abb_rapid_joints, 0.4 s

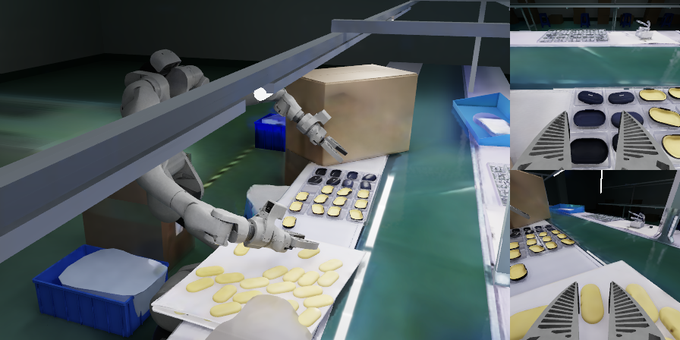R joints -45 -58 -43 -46 47 8 70, 641 -325 75, 50 76 -42, 83 -55 0, 53. L joints 100 64 -21 -116 -83 50 23, 592 437 101, 78 1 -62, 1 -100 0, 90. Camera 971 -1660 803, -33 88 -34, 94 35 0
T_ROB_R: MoveAbsJ [-45.0,-57.9,-42.9,-46.4,47.0,8.5,70.1], vmax, fine, tool0;
T_ROB_R: g_MoveTo 53.5;
T_ROB_L: MoveAbsJ [100.1,63.9,-21.0,-115.6,-82.9,49.8,23.0], vmax, fine, tool0;
T_ROB_L: g_MoveTo 90.2;

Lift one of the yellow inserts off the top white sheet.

T_ROB_R: MoveAbsJ [-42.2,-58.2,-49.4,-44.4,50.5,10.8,69.9], vmax, fine, tool0;
T_ROB_R: g_MoveTo 54.3;
T_ROB_L: g_MoveTo 89.9;
